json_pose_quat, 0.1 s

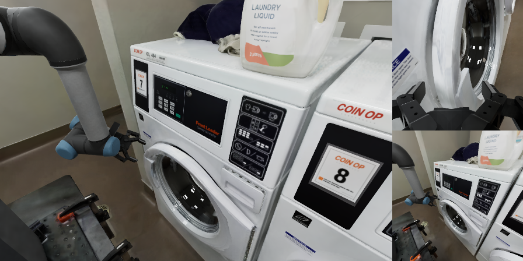R 477 246 -427, 54 -65 -54, -84 -41 -34, 85. Camera 186 -413 151, 58 58 -57, 69 -72 -3
{"arm": {"position": [0.477, 0.246, -0.427], "rotation": [0.109, 0.699, -0.530, 0.467], "gripper": 0.085}}

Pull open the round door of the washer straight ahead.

{"arm": {"position": [0.490, 0.233, -0.437], "rotation": [0.097, 0.700, -0.522, 0.477]}}
